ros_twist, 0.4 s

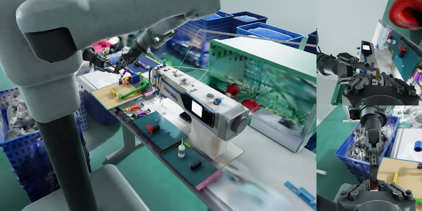R 319 132 218, -42 55 -72, 90 36 -25, 19. L 316 143 214, 32 -93 -20, -30 11 -95, 23. Camera -124 -763 711, 50 65 -58, 80 -61 0

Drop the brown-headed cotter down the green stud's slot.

right_twist: {linear: {x: 0.000, y: 0.000, z: 0.000}, angular: {x: 0.00, y: 0.00, z: 0.00}}
right_gripper: {position: 0.011}
left_twist: {linear: {x: 0.002, y: -0.009, z: -0.002}, angular: {x: 0.00, y: 0.00, z: 0.00}}
left_gripper: {position: 0.023}
